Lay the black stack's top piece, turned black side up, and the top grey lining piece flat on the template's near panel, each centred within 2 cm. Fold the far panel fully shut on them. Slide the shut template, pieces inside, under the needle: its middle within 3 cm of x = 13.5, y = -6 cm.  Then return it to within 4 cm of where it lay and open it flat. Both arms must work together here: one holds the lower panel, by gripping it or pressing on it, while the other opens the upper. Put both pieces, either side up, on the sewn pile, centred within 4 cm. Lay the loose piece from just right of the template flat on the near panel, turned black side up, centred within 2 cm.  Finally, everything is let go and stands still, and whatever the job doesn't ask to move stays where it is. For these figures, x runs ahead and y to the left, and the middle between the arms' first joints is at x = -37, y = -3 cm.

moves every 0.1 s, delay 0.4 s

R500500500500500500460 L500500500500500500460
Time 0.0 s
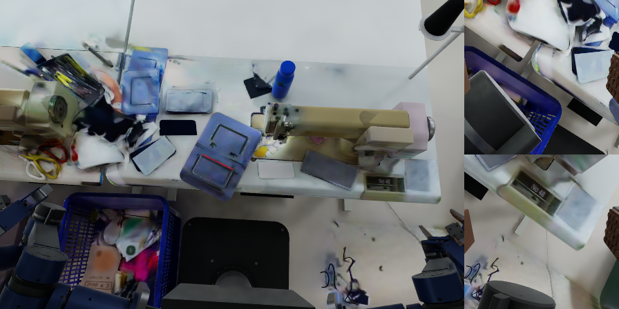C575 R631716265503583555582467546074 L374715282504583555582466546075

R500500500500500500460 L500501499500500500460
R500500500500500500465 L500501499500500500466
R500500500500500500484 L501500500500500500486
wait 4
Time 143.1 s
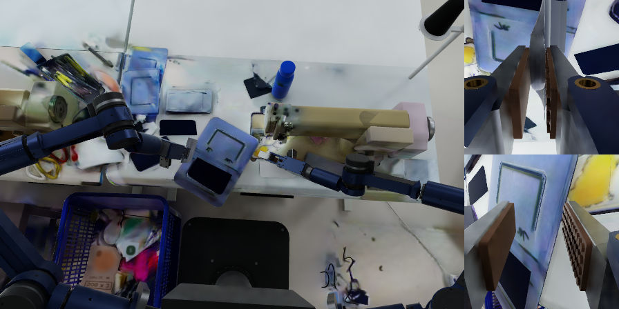C575 R527777324433559544561578488030 L465738317524595519408517535008

L516500524492496495500
L519501528491496494500
L520501532491495493500
L521501535492494492500
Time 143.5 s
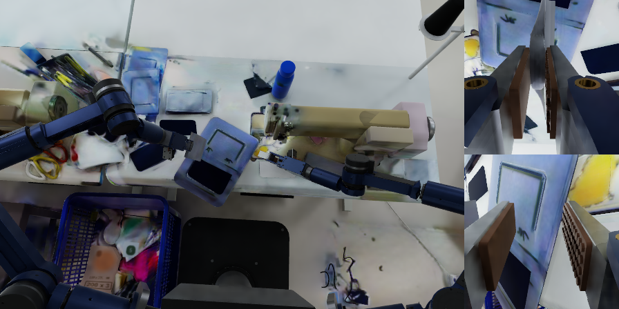C575 R527777324433559544561578488030 L469738322528595513408522531008

L521501539492494491500
L521501541492494490500
L519501543493493490500
L517502543494493490500
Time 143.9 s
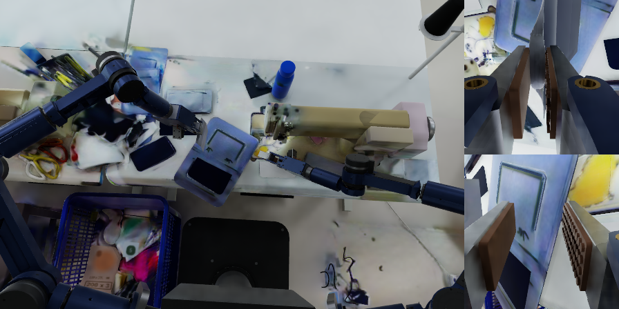C575 R527777324433559544561578489030 L476738335536593504409535522008

L515503543496493489500
L512503543497493489500
L508503541498493490500
L505503537499493491500
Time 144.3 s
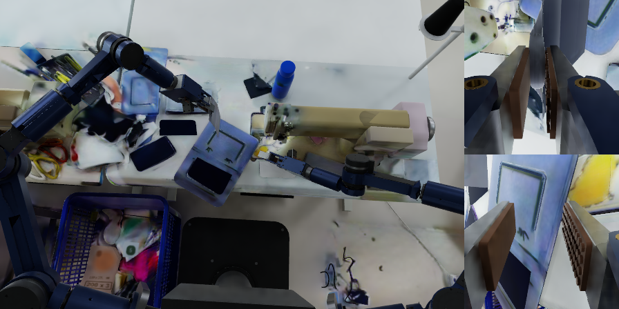C575 R527777324433559544561578489030 L485737353550587499414550509008

L503503533500494492500
L501503529500494494500
L500502522500495495500
L500501516501497496500
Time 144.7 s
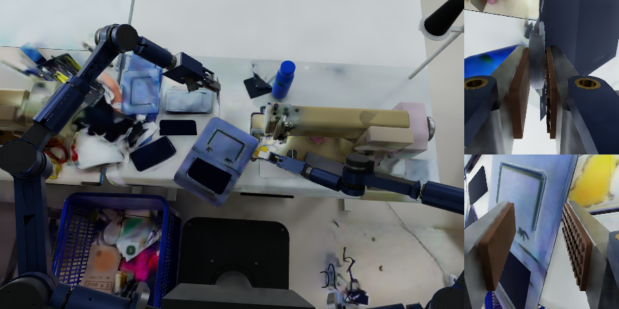C575 R527777324433559544561578489030 L489738371563578501422563498008

L499501509
L500501503
hold
hold
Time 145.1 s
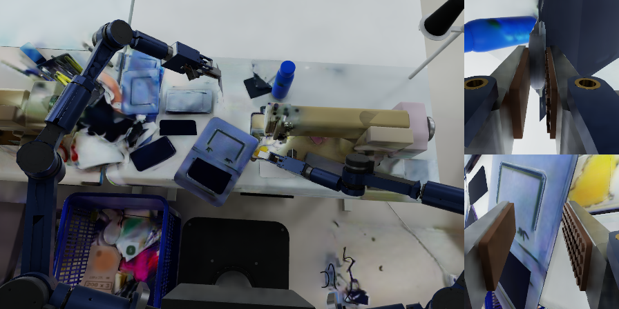C575 R527777324433559544561578489030 L489738382569572506429570493008

hold
hold
L495504499
L491508499
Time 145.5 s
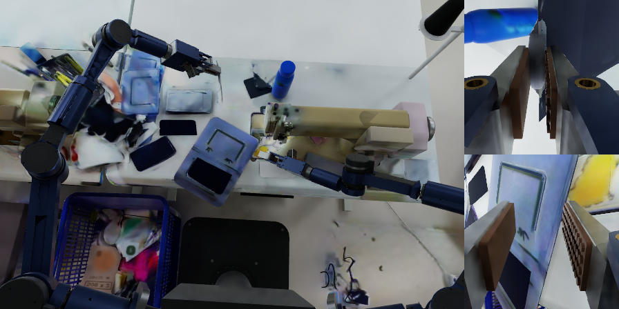C575 R527777324433559544561578489030 L489739384570571508429570493008

L493506500
L493506500
L491508499
L492506499
L492506499
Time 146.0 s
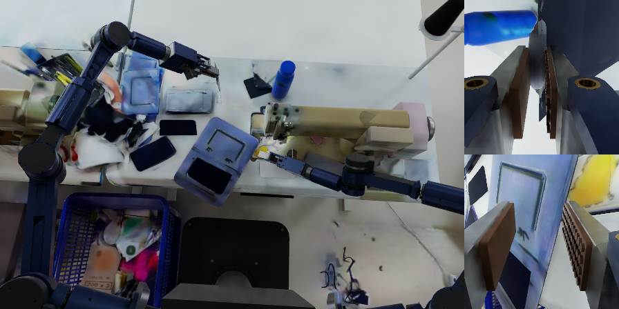C575 R527777324433559544561578489030 L487741383570571507429570493008

L491508499
L493506500
L493506500
L491508499
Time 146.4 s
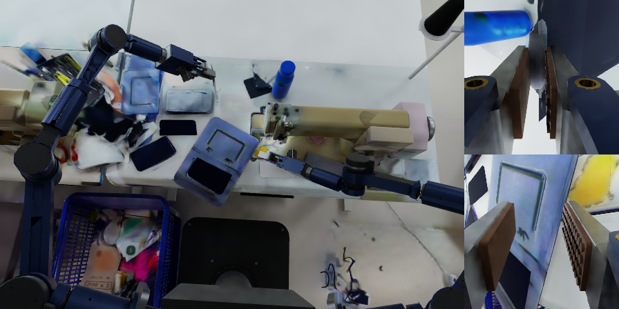C575 R527777323433559544561578489030 L484743383570571507429570493008

L492506499
L492507499499500501500
L491509499
L494506500
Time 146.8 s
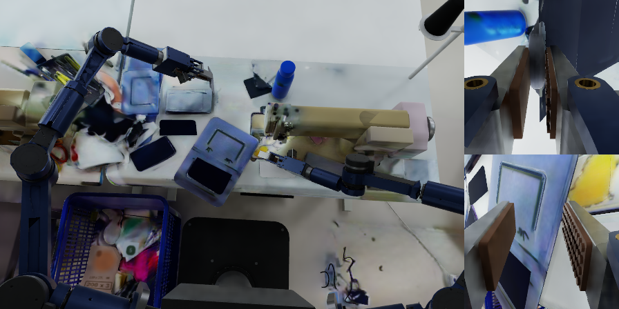C575 R527777323433559544561578489030 L481746382570571507430571493008

L493506500500500501500
L491508499
L493506499
L492506499500499501500
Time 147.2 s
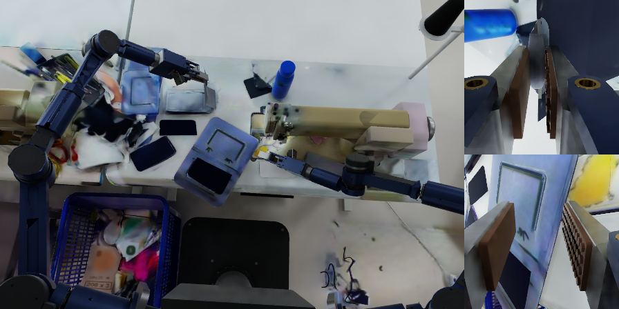C575 R527777323433559544561578489030 L478749383570571507429570492008

L491508499
L493506500500500501500
L493506500
L491508499500500501500
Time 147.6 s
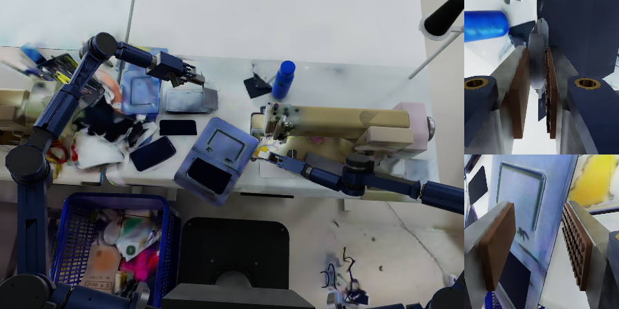C575 R527777323433559544561578489030 L475751382569572507428569492008

L493507499
L493506500500500501500
L490508499
L493506499
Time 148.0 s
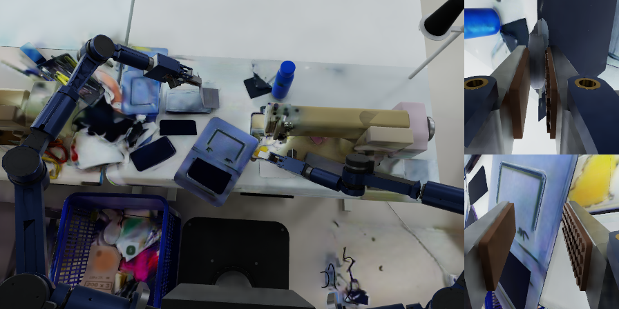C575 R527777323433559544561578489030 L472754382568573507427568492008

L493507499500500502500
L491508499
L493505500
L493506500
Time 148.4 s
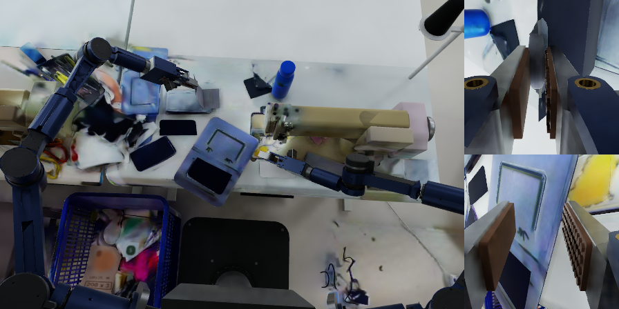C575 R527777323433559544561578489030 L468757381567574507427567492008

L491509499499500501500
L493507499
L493506500
L491508499500500501500
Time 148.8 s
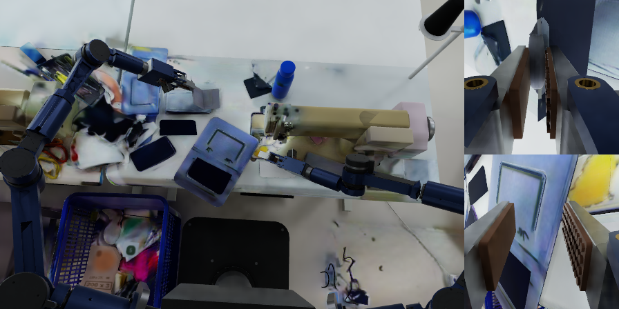C575 R527777323433559544561578489030 L466760381566575507425566492008

L493506499
L493506499
L491508499500500501500
L493506499
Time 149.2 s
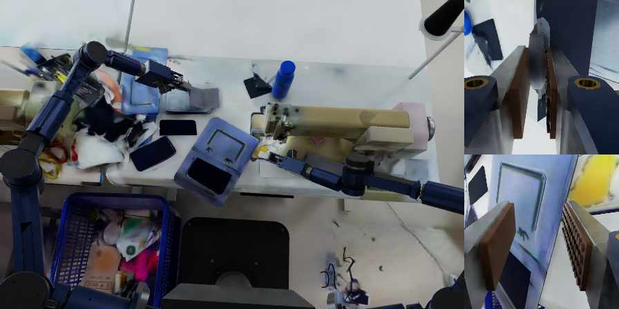C575 R527777323433559544561578489030 L462763381565576507425565492008

L493506499
L490508499500500501500
L493506500
L494506500500500501500
